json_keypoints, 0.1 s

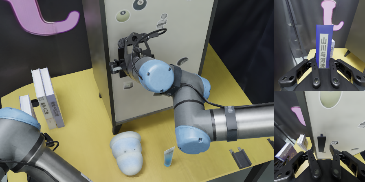R 522 121 563, 82 3 -58, 3 -100 0, 60. L 559 490 251, 98 2 -21, 2 -100 0, 37. Camera -190 322 1307, 60 -20 -77, -32 -95 0
{"right": {"points": [424.1, 118.2, 632.2, 520.9, 161.1, 563.1, 523.2, 81.5, 562.8]}, "left": {"points": [441.7, 487.4, 276.7, 559.5, 461.1, 251.0, 558.3, 518.4, 250.9]}}

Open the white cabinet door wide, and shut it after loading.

{"right": {"points": [438.5, 119.5, 629.3, 535.3, 162.9, 560.3, 537.6, 82.6, 559.8]}, "left": {"points": [441.5, 487.6, 276.5, 558.9, 479.9, 250.8, 558.5, 500.1, 250.7]}}
